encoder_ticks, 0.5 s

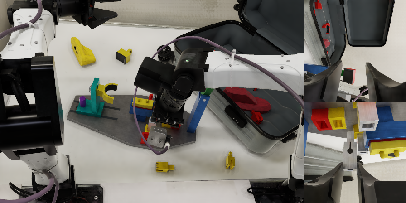R joints 67 112 92 -63 18 -101, 238 35 121, 34 -1 -94, 22 97 7, 21. L joints 8 80 68 -7 58 -72, 367 192 336, 61 -78 -17, 8 -15 99, 38. Camera -252 190 710, 63 -15 -76, -8 -99 13
2807,3319,3098,1333,2256,900,21,2135,2959,2817,1968,2711,1229,38

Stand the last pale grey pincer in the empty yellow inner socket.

2805,3322,3075,1312,2272,897,0,2135,2959,2817,1968,2711,1229,38
